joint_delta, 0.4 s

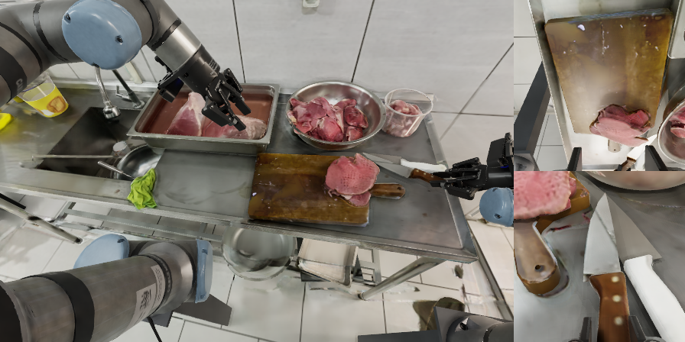R joints -94 -112 -144 6 134 -62, 418 -362 300, 30 68 -67, 91 -41 0, 32. L joints -80 -67 -117 -92 59 282, 346 170 555, 0 -53 -85, 100 0 0, 53. Camera -51 21 919, 56 19 -81, 20 -98 -10

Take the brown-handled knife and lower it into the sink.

R474727532220509467468 L500500500500500500501
